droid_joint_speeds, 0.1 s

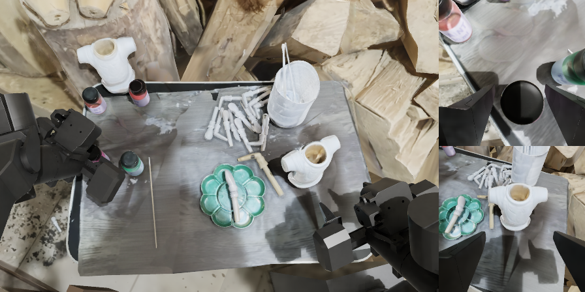R joints 13 27 32 -50 2 2, 191 -194 133, 70 12 -71, 17 -99 0, 76. L joints 4 105 67 -35 20 50, 389 201 37, 30 -32 -90, -75 -66 -1, 56. Camera 148 27 671, 31 -9 -95, -24 -97 1

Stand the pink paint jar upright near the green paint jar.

[0.01, 0.02, 0.14, -0.14, 0.01, 0.01, 0.11, 0.01, 0.00, 0.00, 0.00, 0.00, 0.01, 0.34]
